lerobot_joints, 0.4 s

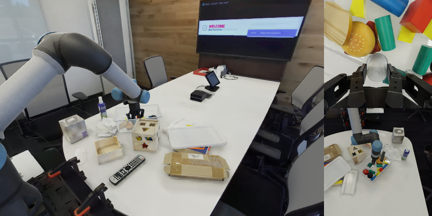R joints -169 -31 75 -130 -97 -65, 694 241 56, -5 -13 -99, 97 -24 -1, 37. Camera 65 -487 651, 70 55 -46, 62 -79 -1
{"j1.pos": -169.1, "j2.pos": -30.9, "j3.pos": 75.3, "j4.pos": -130.3, "j5.pos": -96.8, "j6.pos": -64.9, "grip.pos": 43}

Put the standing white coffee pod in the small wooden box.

{"j1.pos": -167.3, "j2.pos": -41.2, "j3.pos": 77.1, "j4.pos": -121.5, "j5.pos": -96.6, "j6.pos": -62.6, "grip.pos": 0}
